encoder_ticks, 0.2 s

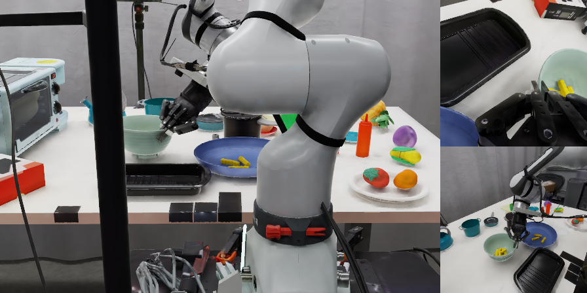R joints 8 39 3 -97 47 110 20, 559 270 80, -36 66 -66, 67 67 31, 7. Camera -755 99 480, 95 1 -31, 1 -100 0
2134,2494,2080,943,2579,3301,2277,7

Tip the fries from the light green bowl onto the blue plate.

2150,2331,2042,831,2540,3310,2359,0
